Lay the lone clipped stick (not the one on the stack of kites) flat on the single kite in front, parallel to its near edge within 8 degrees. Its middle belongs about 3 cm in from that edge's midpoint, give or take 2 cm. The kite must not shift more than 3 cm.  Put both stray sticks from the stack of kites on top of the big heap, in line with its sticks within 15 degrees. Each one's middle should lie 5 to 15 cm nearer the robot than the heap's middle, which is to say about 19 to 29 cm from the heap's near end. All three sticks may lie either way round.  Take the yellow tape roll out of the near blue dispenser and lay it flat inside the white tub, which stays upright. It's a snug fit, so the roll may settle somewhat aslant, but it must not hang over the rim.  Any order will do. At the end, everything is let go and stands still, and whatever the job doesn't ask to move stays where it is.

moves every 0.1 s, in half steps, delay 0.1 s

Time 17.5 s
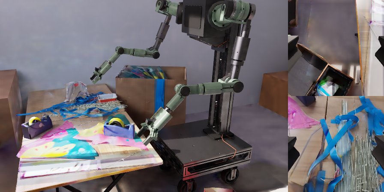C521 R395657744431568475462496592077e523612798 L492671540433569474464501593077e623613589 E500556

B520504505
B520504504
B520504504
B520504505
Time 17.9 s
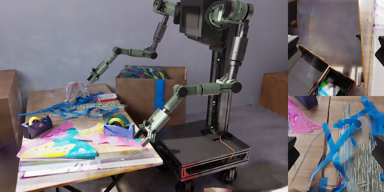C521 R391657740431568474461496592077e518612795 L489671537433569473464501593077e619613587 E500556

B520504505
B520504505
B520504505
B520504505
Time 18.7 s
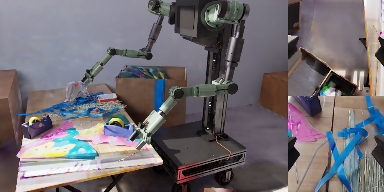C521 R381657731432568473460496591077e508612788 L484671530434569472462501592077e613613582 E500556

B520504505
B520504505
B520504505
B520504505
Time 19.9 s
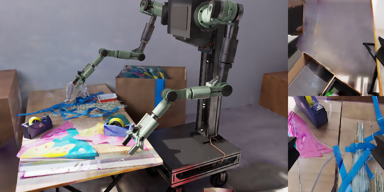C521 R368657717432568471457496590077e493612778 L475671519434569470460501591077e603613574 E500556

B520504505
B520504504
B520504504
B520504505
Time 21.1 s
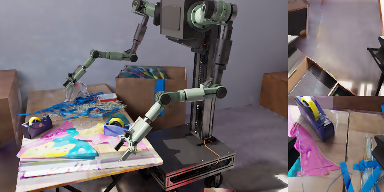C521 R355657704433568470455496589077e478612767 L467671508435569469457501590077e594613567 E500556

B520504505
B520504505
B521504505
B521504504
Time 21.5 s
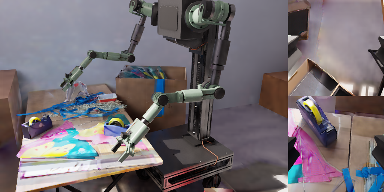C521 R350657699433568469454496589077e473612764 L465671504436569468456501590077e590613564 E500556

B521504505
B520504505
B520503505
B520503505
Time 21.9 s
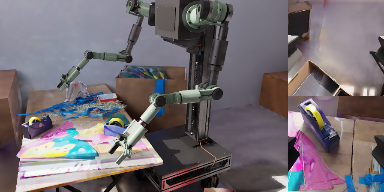C521 R346657694434568468453496588077e468612760 L462671500436569468456501590077e587613561 E500556

B520503505
B520504504
B520504504
B520504505
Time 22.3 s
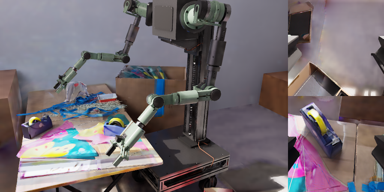C521 R342657689434568468453496588077e463612756 L459671497436569467455501589077e584613559 E500556

B520504505
B520504505
B520504505
B520503505
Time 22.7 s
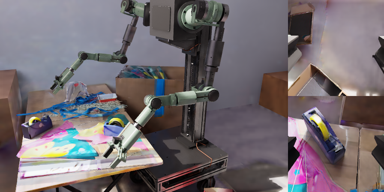C521 R338657684434568467452496588077e458612752 L457671493436569466454501589077e581613556 E500556

B520503505
B520503505
B520504504
B520504504
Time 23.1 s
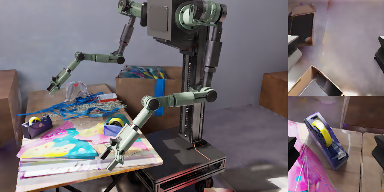C521 R333657680435568467451496587077e453612749 L455671489437569466453501588077e578613553 E500556

B520504505
B520504505
B520503505
B520503505
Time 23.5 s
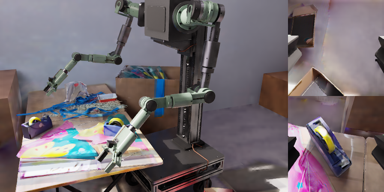C521 R329657675435568466450496587077e449612745 L452671485437569465453501588077e575613551 E500556

B520503505
B520504504
B520504504
B516503504
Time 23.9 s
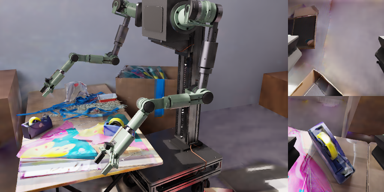C521 R325657670435568465450496586077e444612741 L450671481437569465452501588077e572613548 E500556

B511502503
B506501501
hold
hold
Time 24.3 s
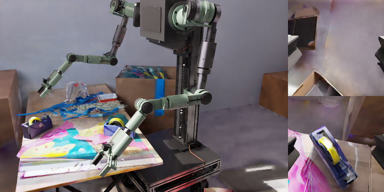C521 R323657668435568465449496586077e442612739 L448671480437569465451501587077e571613547 E500556

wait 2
R518534501505498491500e499500495
R566620510520494470500e493498484
R628700525535490444500e484496472
R684724546546486427500e478494462
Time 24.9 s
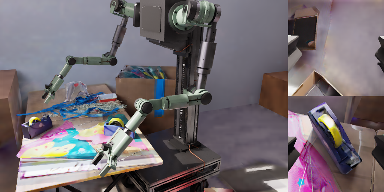C521 R337681671454585474445496584077e440611737 L448671480437569465451501587077e570613547 E500556

R711694566547484426500e477492459
R693636569540486438500e484492468
R626572549526490459500e488494477
R548524521510496483500e493496489
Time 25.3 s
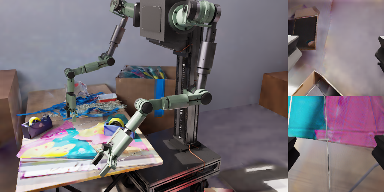C521 R375712684498600499436500577077e437610731 L448671480437569465451501587077e570613547 E500556

R508502502
hold
hold
hold
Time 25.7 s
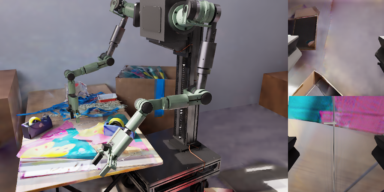C521 R376713684500600499436500577077e437610729 L448671480437569465451501587077e570613547 E500556

R502502501500500500460
R503504502502500501460
R505504503502498501460
R505504503499498502471
R502502501500500500490
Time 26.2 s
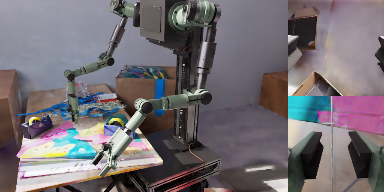C521 R376713685498600500436499576021e437610729 L448671480437569465451501587077e570613547 E500556

R503504502
R506504501
R506504501
R504504500
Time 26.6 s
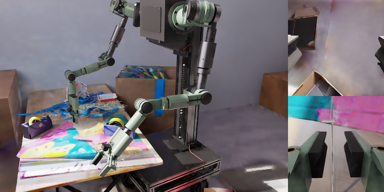C521 R377714685499600500436499577021e437610730 L448671480437569465451501587077e570613547 E500556

R503502502
R503502502
R505504503
R505504503
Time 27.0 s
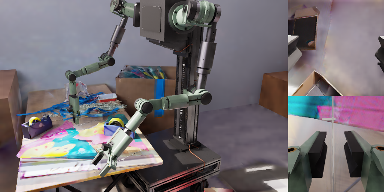C521 R378714686499600500436499577021e438610730 L448671480437569465451501587077e570613547 E500556

R505504503
R503504502
R503504499
R502506501
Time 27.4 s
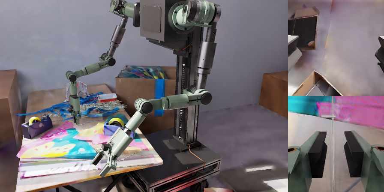C521 R378715686498600500436499577021e439611730 L448671480437569465451501587077e570613547 E500556

R500506500
R500506500
R500506500
R501508498
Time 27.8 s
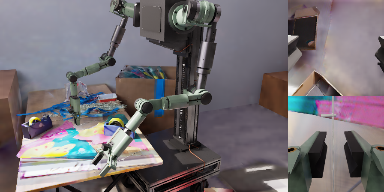C521 R379717686499600500436499577021e439611730 L448671480437569465451501587077e570613547 E500556

R500508500
R500506500
R500506500
R500506500
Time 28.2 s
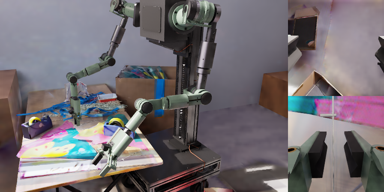C521 R379718686499600500436499577021e438610730 L448671480437569465451501587077e570613547 E500556

R500506500
R500504500
R501504498
R500504500
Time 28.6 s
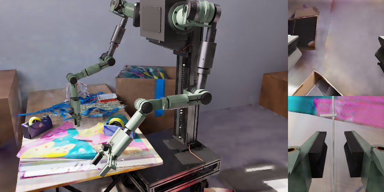C521 R379720686499600500436499577021e438610730 L448671480437569465451501587077e570613547 E500556

R500504500
R500504500
R498504499
R498504499
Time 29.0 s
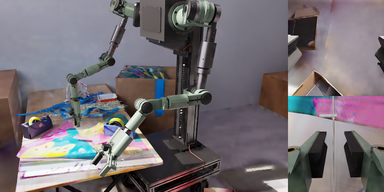C521 R379721686499600500436499577021e438610729 L448671480437569465451501587077e570613547 E500556

R500504500
R500504500
R500500500
R500500500
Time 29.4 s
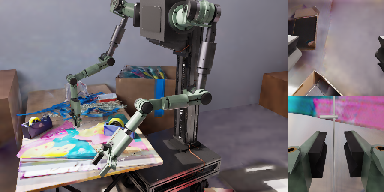C521 R379721686499600500435499576021e438610729 L448671480437569465451501587077e570613547 E500556

hold
R500498500
R500496500
hold
R502498501500500500480
R502498501500500500480
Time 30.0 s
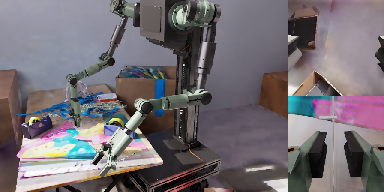C521 R378721686498600500436499577011e438610729 L448671480437569465451501587077e570613547 E500556

R500500500500500500490
hold
hold
hold
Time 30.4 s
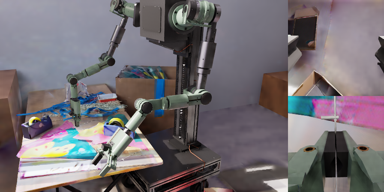C521 R378721686498600500436499577001e438610730 L448671480437569465451501587077e570613547 E500556

R500484500
R500470500
R502432504
R506400510
R511396529
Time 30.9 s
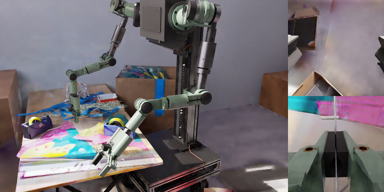C521 R379707687498600500436499576001e441611733 L448671480437569465451501587077e570613547 E500556

R516402544
R522410561
R526416568
R527418573
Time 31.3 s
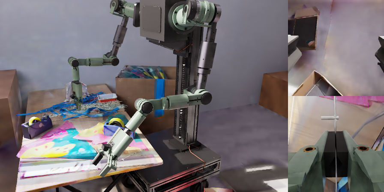C521 R384687697499600500435499576001e445612743 L449671480437569464451501587077e571613547 E500556

R527418573
R514454543
R504488514
hold
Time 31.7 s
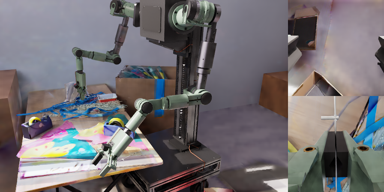C521 R387677708498600501436499577001e448612751 L448671480437569465451501587077e570613547 E500556

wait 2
R507512511499502497500e509500508
R521544544496508495500e538500531
R541578593494516494500e573496562
R560600641495524493500e600488583
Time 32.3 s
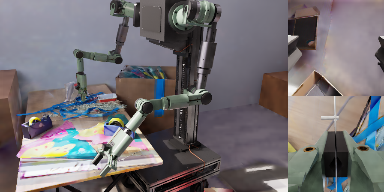C521 R390685716500600497440502580001e456611758 L449671479438569464451501587077e571613547 E500556

R571602680498532496500e612476593
R576588707502534501500e619462595
R575566713505532503500e607456583
R563542682507528504500e584458563
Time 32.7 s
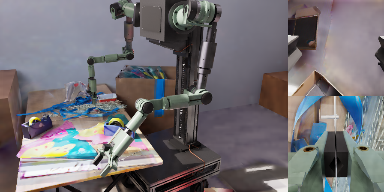C521 R404704756500600497459503591001e475606774 L449671479438569464451501587077e571613547 E500556

R542520619508518502500e551470539
R519506548504508500500e520488516
R504500509
hold
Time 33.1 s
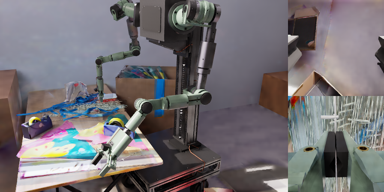C521 R410706772499600501467499595001e485601781 L448671480437569465452501587077e570613547 E500556

hold
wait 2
R498510499
R498520499
R499524497
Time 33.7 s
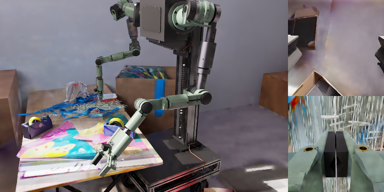C521 R410708772499600500468499595001e484602780 L448671480437569465452501587077e570613547 E500556

R499526497499498502500
R500526496
R499524497
R499518497
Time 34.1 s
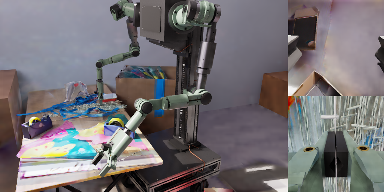C521 R410714771498600500467499594001e483603779 L448671480437569465451501587077e570613547 E500556

R499514497
R500510500
R500506500
R500502500500500500520
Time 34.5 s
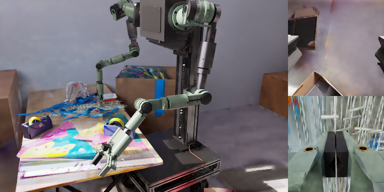C521 R409716771498600500467499594001e483603778 L448671480437569465451501587077e570613547 E500556

R500500500500500500520
R500500500500500500517
hold
hold
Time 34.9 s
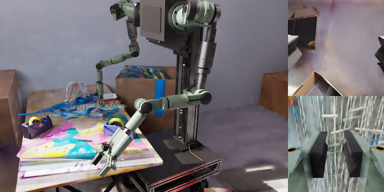C521 R409716771498600500467499594019e483603778 L448671480437569465451501587077e570613547 E500556

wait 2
R500494500
R500488500
R500482500
R500480500
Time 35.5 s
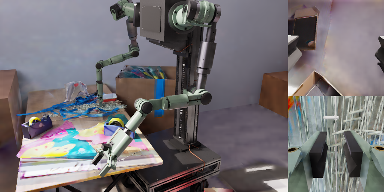C521 R409714771498600500466499594019e483603779 L448671480437569465451501587077e570613547 E500556

R500440496
R498402492
R496396475
R493400457
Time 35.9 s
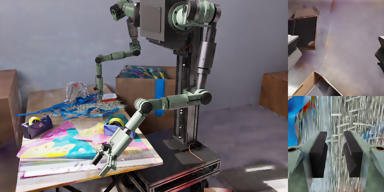C521 R409697768498600500467499594019e484602780 L448671480437569465451501587077e570613547 E500556

R487408439
R484414431
R482416427
R482416427
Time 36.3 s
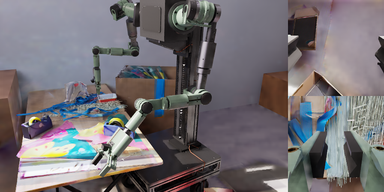C521 R407679754499600500467500595019e481603779 L448671480437569465451501587077e570613547 E500556

R487450458
R494486487
hold
hold
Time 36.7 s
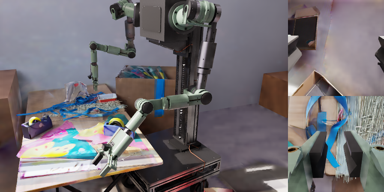C521 R405672748498600499466500594019e475605776 L449671479438569464451501587077e571613547 E500556

hold
R499506495e496502495
R488524477498504499500e487510479
R475546451495508497500e474520457
R466564423495510497500e464526435
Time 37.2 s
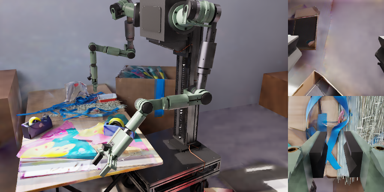C521 R402678744499600499469501595019e472607771 L448671480437569464451501587077e571613547 E500556

R462576397496508495500e456528417
R461582376496506495500e447528403
R460582357498504496500e445522395
R465578344e443514387
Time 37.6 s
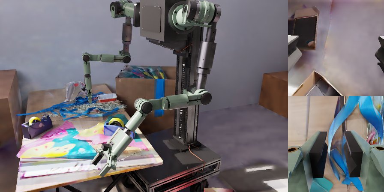C521 R395695720502600497475504597019e463612753 L448671480437569465451501587077e570613547 E500556

R471568338500494500500e446506386
R476556341502490501500e449498388
R480540350502488504500e452490394
R484526364501486505500e459486407
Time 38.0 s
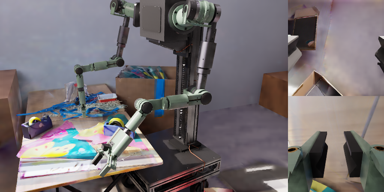C521 R389708688502600498470502595019e453613732 L448671480437569465451501587077e570613547 E500556

R489516387501488505500e466484423
R490510418502490504500e474486441
R493504452502492504500e483490465
R496500479e494496487
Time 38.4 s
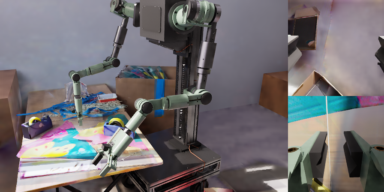C521 R387710670499600500463500593019e447611719 L449671479437569464451501587077e571613547 E500556

R500498496
hold
hold
hold
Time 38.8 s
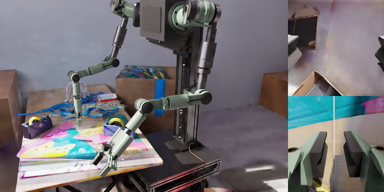C521 R387711669498600500463500593019e447610718 L449671479438569464451501587077e571613547 E500556

hold
R501504498
R501506498
R504506498
R504506498
R501504498499502497500
R500504500e488500509
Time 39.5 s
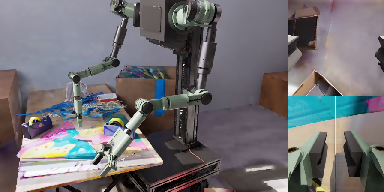C521 R388712669499600500463500593019e447610718 L449671479438569464451501587077e571613547 E500556

R500504500e491500511
R499506502
R500508500
R500508500
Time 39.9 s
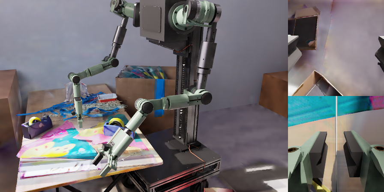C521 R389714669500600500463500593019e445610718 L449671479438569464451501587077e571613547 E500556

hold
R500504500
R498506499
R498506499
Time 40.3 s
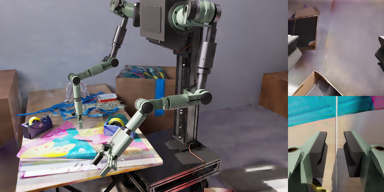C521 R389715669500600500463500593019e445610718 L449671479438569464451501587077e571613547 E500556

R500506500
R500506500e492500509
Re491500511
R500504500
